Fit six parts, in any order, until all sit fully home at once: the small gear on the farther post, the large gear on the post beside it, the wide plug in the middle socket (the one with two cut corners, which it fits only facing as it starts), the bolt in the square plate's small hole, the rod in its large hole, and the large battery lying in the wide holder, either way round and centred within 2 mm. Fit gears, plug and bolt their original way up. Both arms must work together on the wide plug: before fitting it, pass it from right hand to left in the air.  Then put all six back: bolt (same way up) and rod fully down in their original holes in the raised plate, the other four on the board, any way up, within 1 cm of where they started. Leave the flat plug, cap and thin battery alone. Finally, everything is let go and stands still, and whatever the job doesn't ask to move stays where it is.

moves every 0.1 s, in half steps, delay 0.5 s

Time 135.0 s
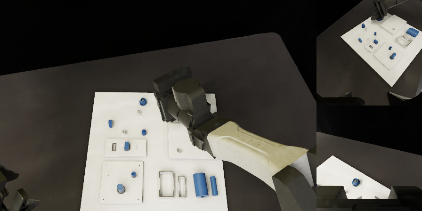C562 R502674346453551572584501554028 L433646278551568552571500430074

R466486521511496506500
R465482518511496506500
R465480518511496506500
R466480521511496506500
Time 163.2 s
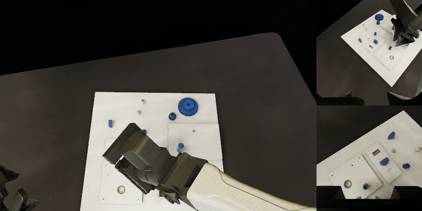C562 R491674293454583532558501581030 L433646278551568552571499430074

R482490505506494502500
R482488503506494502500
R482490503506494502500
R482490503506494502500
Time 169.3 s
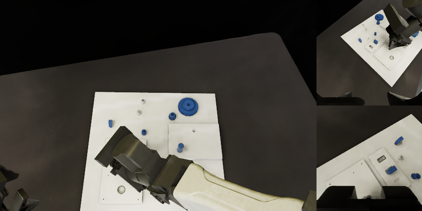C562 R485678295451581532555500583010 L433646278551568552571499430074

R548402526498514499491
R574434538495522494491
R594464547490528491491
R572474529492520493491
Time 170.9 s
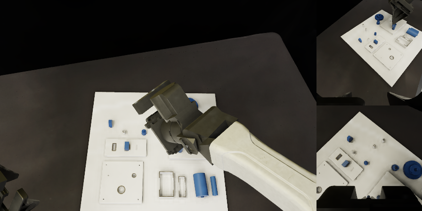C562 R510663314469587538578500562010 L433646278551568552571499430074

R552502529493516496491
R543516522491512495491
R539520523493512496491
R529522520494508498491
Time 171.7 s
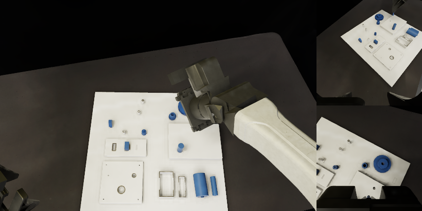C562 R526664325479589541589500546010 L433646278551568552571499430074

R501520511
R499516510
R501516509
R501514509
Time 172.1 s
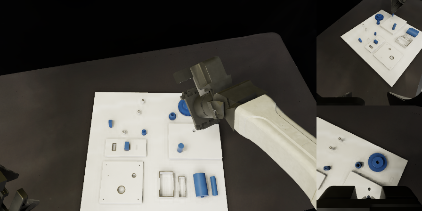C562 R528668326480590540590500544010 L433646278551568552571499430074

R501510509
R501504509
R501500509
R502500507
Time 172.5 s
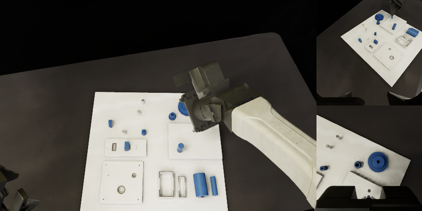C562 R528671326480590540590500544010 L433646278551568552571499430074

R503500505
R503500505
R503500505
R503500503
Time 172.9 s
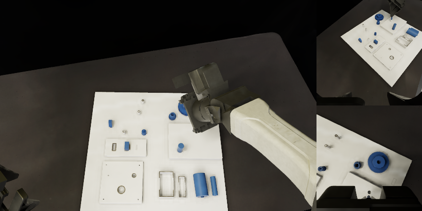C562 R528672327480589540590500544010 L433646278551568552571499430074

hold
hold
hold
hold
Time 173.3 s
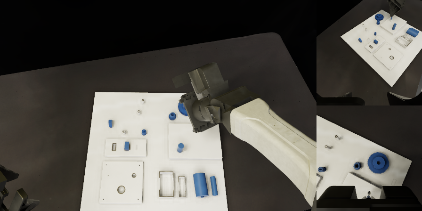C562 R528672327480589540590500543010 L433646278551568552571499430074

R497504501502502501491
R496508501503504503491
R498512499
R499514497
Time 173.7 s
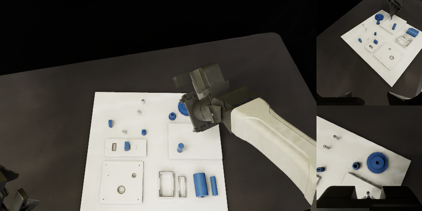C562 R529672327480589540590500543010 L433646278551568552571499430074

R498508499
R497506501
R498506499
R499508496
R499506496
R500506494
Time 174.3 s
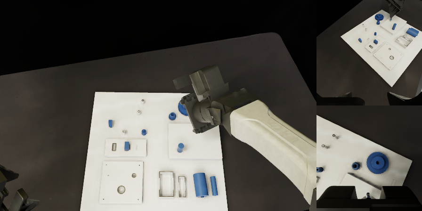C562 R529674328480589542590500543010 L433646278551568552571499430074

R499504496
R499504496
R499504496
R499504496
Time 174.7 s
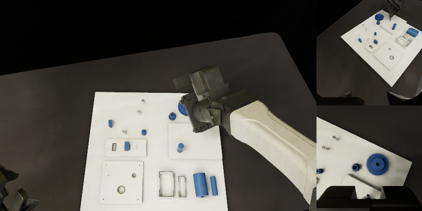C562 R528674328479588542590500543010 L433646278551568552571499430074

R499502496
R500500500
hold
hold
R500500500
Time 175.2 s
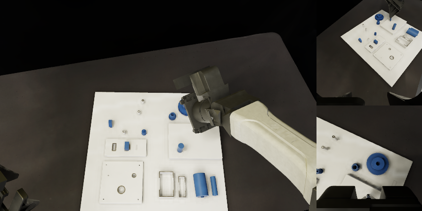C562 R529675327480589542591501542010 L433646278551568552571499430074

R500502500
R500504500
R500504500
R500506500
R500506500
R500506500
R500504500
R500504500
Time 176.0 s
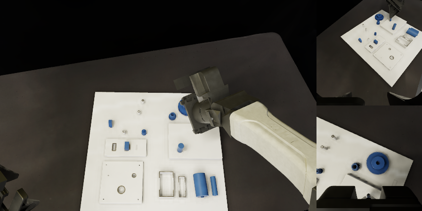C562 R529675327480589542591501542010 L433646278551568552571499430074

R499504502
R499504502
R499504502
R499504502
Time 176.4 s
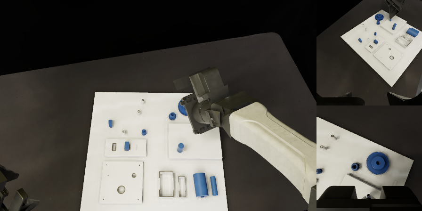C562 R528676328480588542591501542010 L433646278551568552571499430074

R499504502
hold
R500500500502498501491
R500496500508498502491
R500496500513498506491
R501496498518500508491
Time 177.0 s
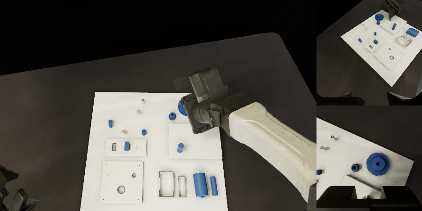C562 R528676328479588542591501542010 L433646278551568552571499430074

R503496499520500509491
R503496499518500508491
R502492501517500507491
R500488500513498506491
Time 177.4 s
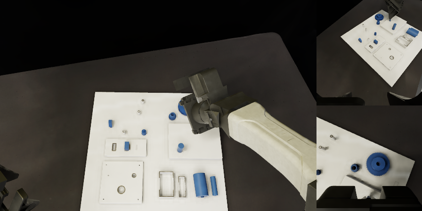C562 R528677328479587544591501542010 L433646278551568552571499430074

R500494500510498503491
R500492500506498502491
R500492500
R500492500
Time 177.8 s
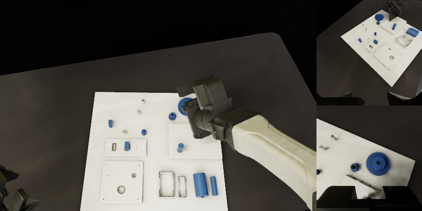C562 R529679327476583550591501542010 L433646278551568552571499430074

R500492500
R500492500
R502492501
R502494501
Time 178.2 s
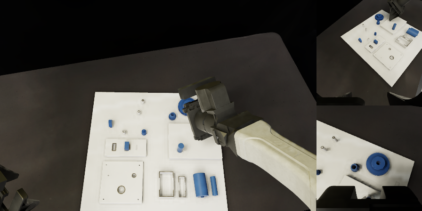C562 R528679327475582552591501542010 L433646278551568552571499430074

R500492500
R500492500504500501518
R500490500504500501518
R502488501504500501517
R499482502
R501458498
R505438491
R509412480
R512396470
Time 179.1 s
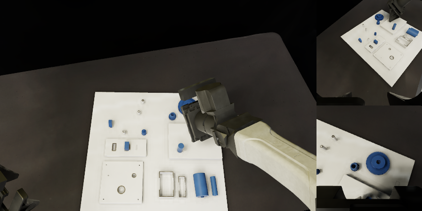C562 R529680327475582552591501542028 L433646278551568552571499430074

R482410465503506499500
R452426466504514499500
R441446467504516499500
R433462466504522501500
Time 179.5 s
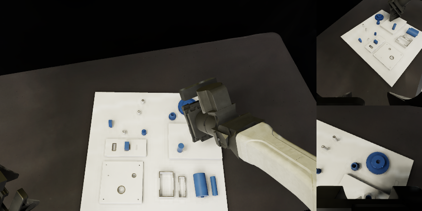C562 R529674325474580554591501542028 L433646278551568552571499430074

R436466476506528500500
R429466486510534501500
R447474494508528501500
R450486492504528499500
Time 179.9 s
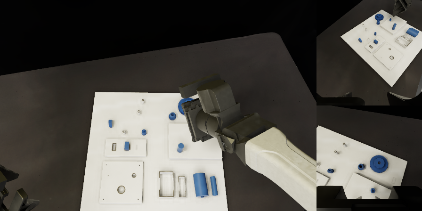C562 R523667321474579556591501541028 L433646278551568552571499430074

R449490490504530499500
R430488488507532498500
R442486486506524500500
R445486487506526500500
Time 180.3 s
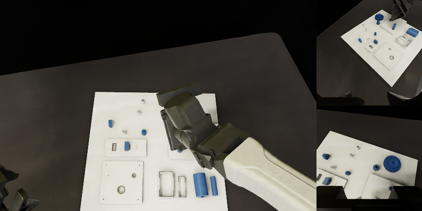C562 R510664317478576561594501533028 L433646278551568552571499430074

R449486488507530498500
R432486489507532498500
R448488485507524498500
R458502487505522497500
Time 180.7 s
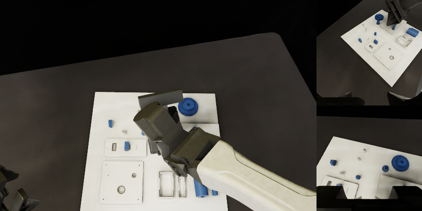C562 R499665314484574565597500523028 L433646278551568552571499430074

R475514494503522497500
R470518501503522497500
R470518497503518497500
R477504493503512497500
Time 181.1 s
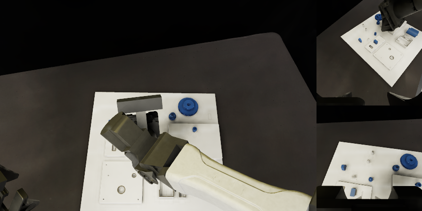C562 R488665312491571569599501512028 L433646278551568552571499430074

R486500498503508497500
R495500503503506499500
R496504505
R494508505
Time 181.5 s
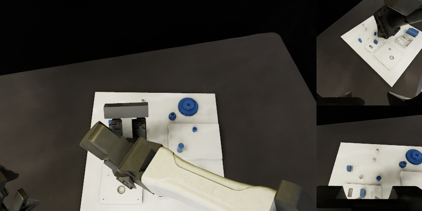C562 R483670312498571571600500503028 L433646278551568552571499430074

R494512506
R493514508
R491514510
R493510510
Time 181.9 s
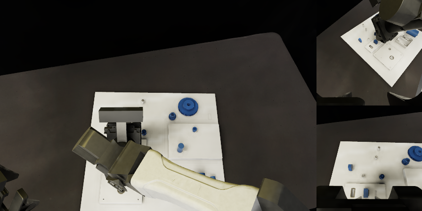C562 R482671312499570571600500501028 L433646278551568552571499430074

R493506508
R496504507
R496502505
R498502506
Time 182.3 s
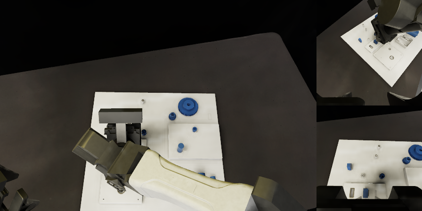C562 R482673312500571571600499501028 L433646278551568552571499430074

R499504504
R499502504
hold
R497496503
